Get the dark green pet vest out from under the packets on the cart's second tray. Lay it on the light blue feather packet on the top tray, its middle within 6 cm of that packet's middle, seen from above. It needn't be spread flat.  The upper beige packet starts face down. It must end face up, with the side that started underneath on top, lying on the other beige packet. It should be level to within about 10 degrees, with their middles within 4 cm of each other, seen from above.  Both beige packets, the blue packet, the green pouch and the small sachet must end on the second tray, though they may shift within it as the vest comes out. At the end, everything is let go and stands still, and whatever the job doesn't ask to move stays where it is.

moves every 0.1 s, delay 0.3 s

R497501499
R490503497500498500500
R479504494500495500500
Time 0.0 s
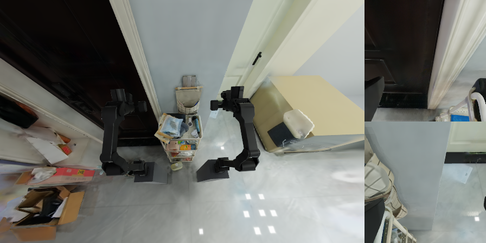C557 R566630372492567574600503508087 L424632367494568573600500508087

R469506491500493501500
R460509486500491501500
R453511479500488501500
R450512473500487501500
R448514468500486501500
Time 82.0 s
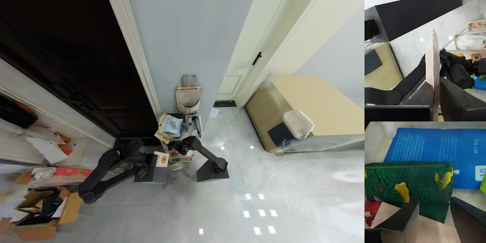C557 R480763352464568563593521530030 L461663287561578512422558525002

R502503504
R502503503502500499500
R502503503
R502503503502499499500
R501502502
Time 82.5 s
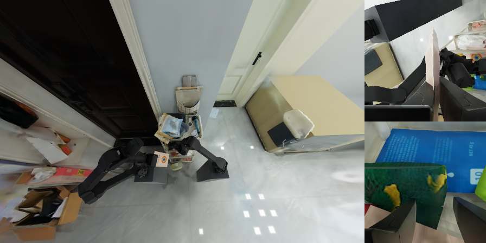C557 R481765354465567566593518531032 L461663287561578512422558525002

R501502502
R498502503
R498503503
R498502502
R501503502
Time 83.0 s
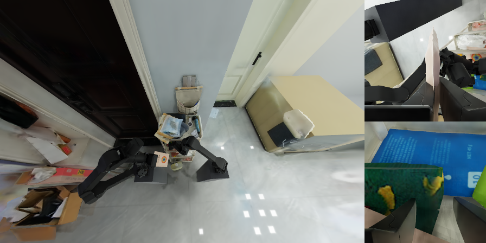C557 R482766355465566567593516533032 L461663287561578512422558525002

R500503502
R498503502
R499502502
R500502501
hold
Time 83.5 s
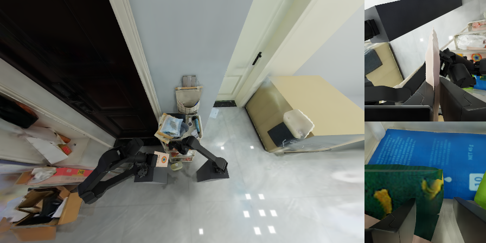C557 R481767356465566567593516532032 L461663287561578512422558525002

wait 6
R499499500
R498497501501500501500
R499497502
R499498501
hold
hold
hold
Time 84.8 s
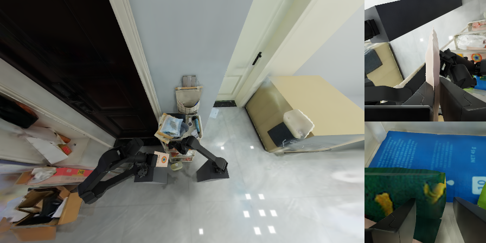C557 R480767357465565567593517533032 L461663287561578512422558525002

R501501500
R502503499499500499500
R502503499
R502503499
R502504498499500500500
R502504499
R501502499
R501501499
hold
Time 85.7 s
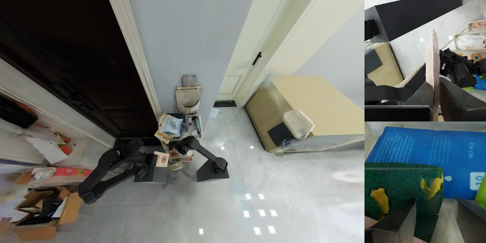C557 R481768356465566567593516533032 L461663287561578512422558525002

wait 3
R499501501
R499502503
R499502502
hold
hold
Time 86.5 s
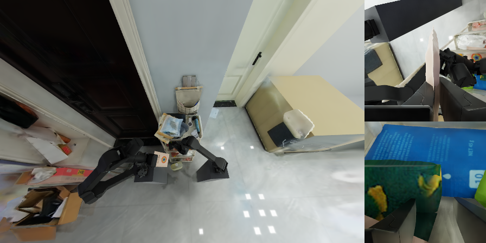C557 R481769356465566566593516533032 L461663287561578512422558525002

hold
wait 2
R500500500499500500468
R499499500499500500468
R499500500500500500482
R501500500500500499493
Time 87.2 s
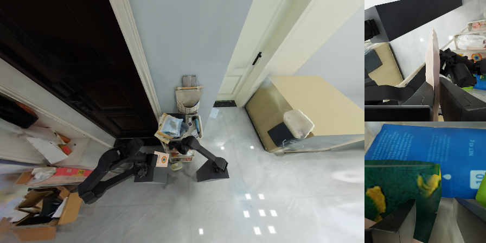C557 R481769357465566566593516533025 L461663287561578512422558525002

R500500500500500500493
R500500500500500500493
hold
hold
hold
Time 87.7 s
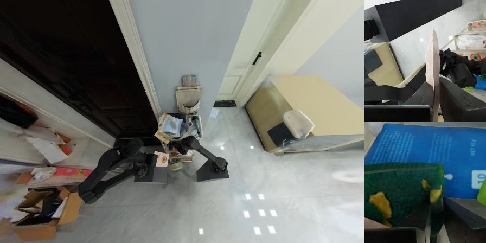C557 R481769357465567566593516533008 L461663287561578512422558525002

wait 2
R501498500
R502496500
R502495499499500500493
R502494500
R500493499499500501493
R500492499499501501493
R500492498
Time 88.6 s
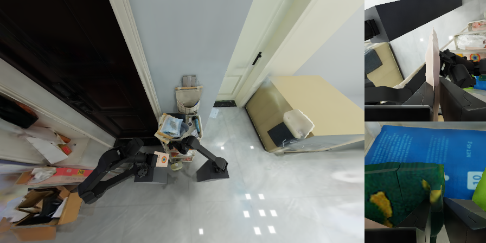C557 R482768357466567566593516532008 L461663287562578512422558525002

R501493498498500500493
R500489501501498500493
R501487503505496498493
R501486504507495497493
R500484505507494498493
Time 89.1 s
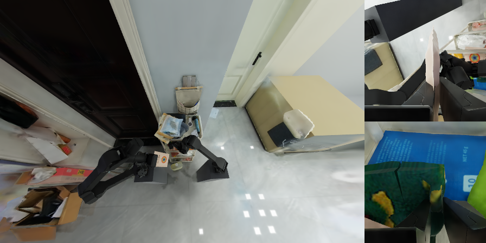C557 R482764356466568565593517531008 L461663287562578512422558525002

R501485504506495498493
R500485504507495498493
R499490502504496499493
R500496502
hold
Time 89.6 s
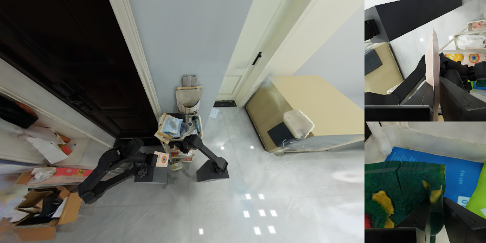C557 R483758358463563568591510541008 L461663287562578512422558525002

hold
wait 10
R499498500500502502493
R499496502500503504493
R499496503500504505493
R500496503499503505493
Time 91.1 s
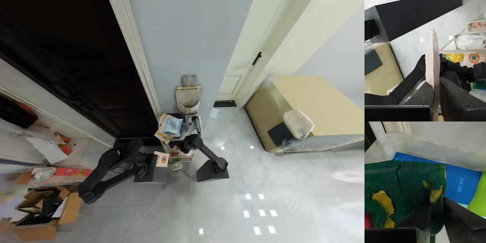C557 R483756359461561569590508543008 L461663287561578512422558525002

R500495503499503506493
R500496503500503506493
R500498502500503503493
hold
hold
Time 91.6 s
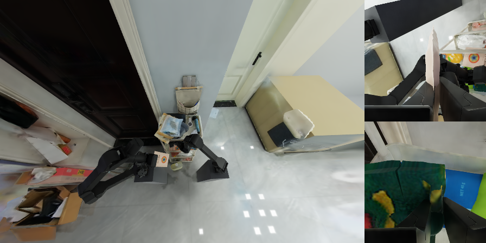C557 R482754360460559570591516539008 L461663287561578512422558525002

hold
hold
R502498495503497499493
R506498490505494498493
R506498489505494498493
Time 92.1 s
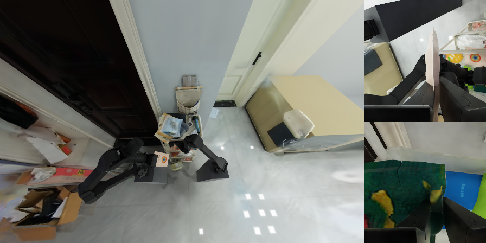C557 R482753360460558571591518536008 L461663287561578512422558525002

R506499488505494497493
R508499488505494497493
R506499488505494497493
R505495491505495498493
R504491493506496498493
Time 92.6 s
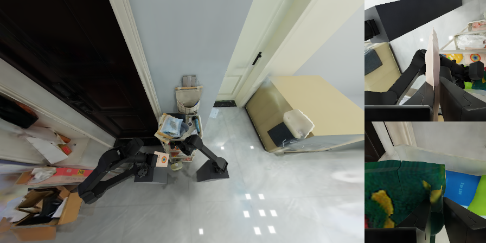C557 R484752356455553572588513545008 L461663287561578512422558525002

R504488494507496498493
R503487495507495498493
R504488494507495499493
R504487494507496499493
R504493496504498499493
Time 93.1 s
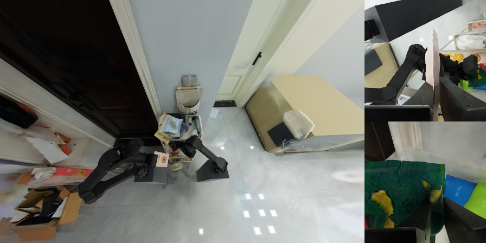C557 R487748352451547573584505554008 L461663287561578512422557525002

R503492496504498499493
R504489495506497498493
R503492496504497499493
R499493499505497496493
R497492501508496493493
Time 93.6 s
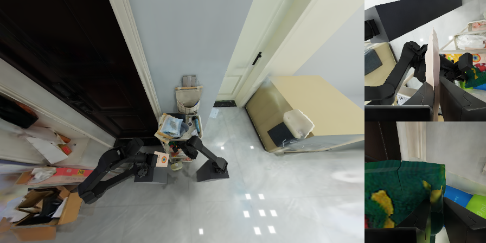C557 R488743349447541574581499559008 L461663287561578512422557525002

R496490501510494490493
R496490502510494490493
R497490502509495491493
R497490502509495491493
R497490502510495490493
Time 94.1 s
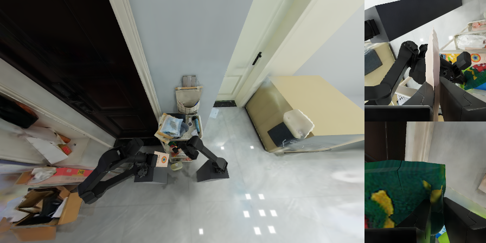C557 R487738349445537575575483564008 L461663287561578512422558525002

R497491502510496490493
R497490501510496491493
R497489501510496491493
R497489502510495491493
R497491501510495490493
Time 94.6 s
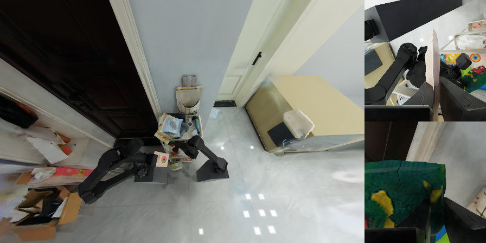C557 R485733350444533576565461565008 L461663287561578512422558525002

R499495501506497494493
R500498500502499498493
hold
hold
hold
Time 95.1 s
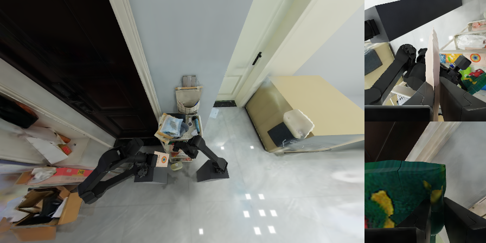C557 R484729351442529576554444562008 L461663287561578512422558525002

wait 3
R499499494499499500493
R498498479495497503493
R498498459489494506493
R499495444485492509493
R503495437482491509493
R510495437481492508493
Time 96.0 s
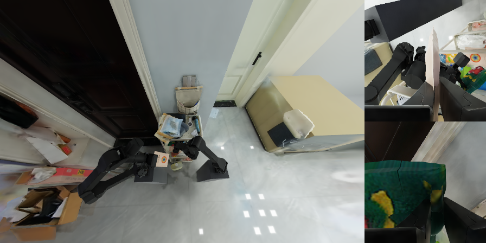C557 R484728345439531573554449567008 L461663287561578512422558525002

R513495444483493507493
R514498456486494505493
R510498474491496503493
R505499490496499501493
R501500498
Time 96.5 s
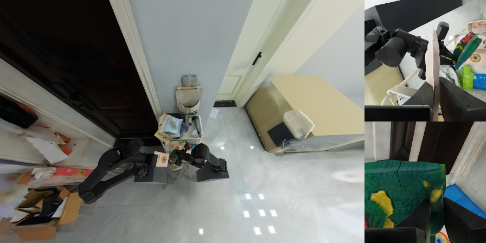C557 R487725317426541554550478584008 L461663287561578512422558525002

hold
hold
hold
hold
hold
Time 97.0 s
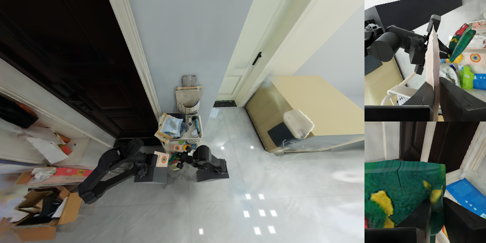C557 R489725312425542550548484586008 L461663287561578512422558525002

hold
R499500498500499498493
R500501496500497496493
R500503493501496494493
R501504491501495493493
R501504489500494492493
R503504488500494490493
R504503486501493489493
R505503485501492488493
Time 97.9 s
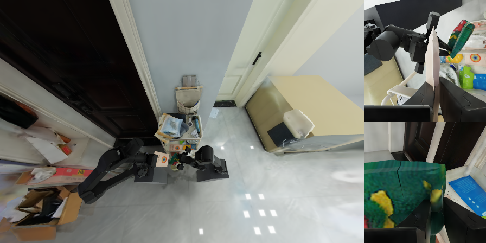C557 R489725310426548547542480588008 L461663287561578512422558525002

R507503485501492488493
R510503484501491487493
R513503483501491487493
R515503483501491487493
R517502484501491487493
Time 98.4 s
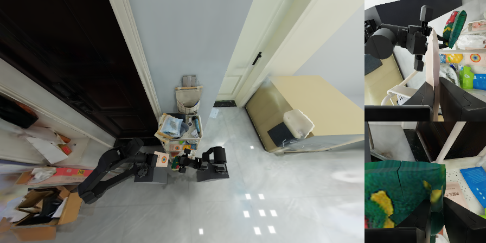C557 R492727303431562538526472592008 L461663287561578512422558525002

R518501486501491487493
R519500487500491488493
R520500487500491488493
R520500488501491489493
R519500489501492490493
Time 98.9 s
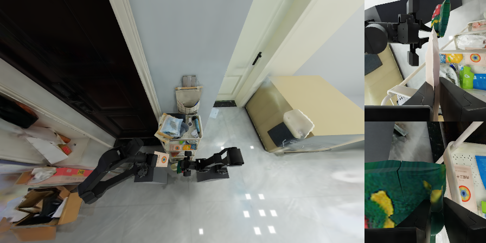C557 R500727295441575529505467594008 L461663287561578512422558525002

R518500491500494492493
R516500492500495493493
R513499494500495494493
R511500496500496495493
R506500498500498497493
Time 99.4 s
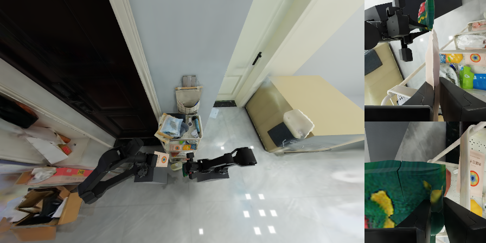C557 R509727290451584523487467593008 L461663287561578512422558525002

R503500499
hold
hold
hold
hold
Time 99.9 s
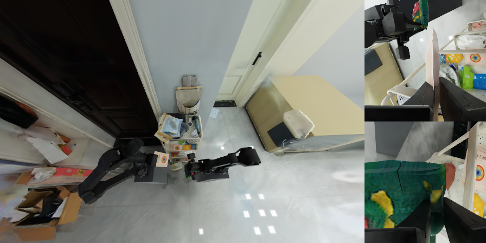C557 R512727289455587521481468593008 L461663287561578512422558525002

R496495501501500501493
R486481503502499504493
R475460505503497509493
R470438508505496513493
R473418511507495516493
R482402514510495518493
R498392515511496519493
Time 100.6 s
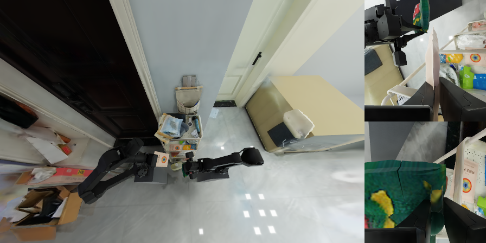C557 R506716290447582522482463591008 L461663287562578512422558525002

R516392515512497519493
R533398513513498518493
R544411509513499516493
R548429505512499513493
R542450503509500510493
